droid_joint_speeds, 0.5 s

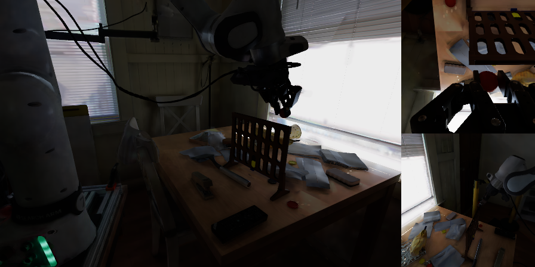R joints 24 -1 -12 -131 11 157 -20, 607 138 290, 42 19 -89, -40 92 0, 31. Camera 260 -430 422, 15 94 -31, 99 -16 0

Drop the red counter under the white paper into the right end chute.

[0.00, 0.06, 0.00, 0.02, 0.00, 0.00, 0.00, 0.77]
